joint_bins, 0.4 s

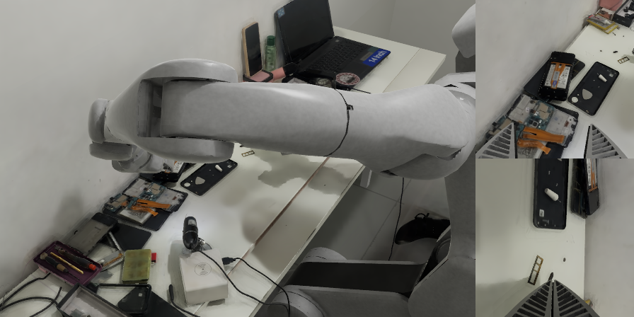R joints -75 -53 -43 -135 -57 -58 33, 523 -207 44, 82 0 -57, 57 0 82, 0. L joints -61 52 157 -102 -88 10 -24, 584 152 178, 34 -54 -77, -85 -52 -1, 79. Camera -79 780 926, 43 -64 -63, -83 -55 -1

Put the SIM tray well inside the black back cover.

137 141 124 147 129 136 125 0 128 128 128 128 128 128 128 171
